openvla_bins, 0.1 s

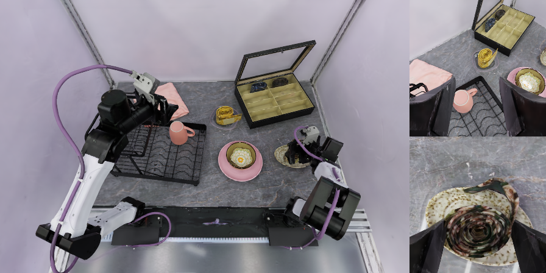R 404 64 995, -21 -37 91, 96 -24 12, 83. L -118 -110 717, 61 -58 54, 79 52 -33, 57. Camera 969, -2 -50 -87

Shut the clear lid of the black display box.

128 128 126 128 129 129 254 128 128 128 128 128 128 172
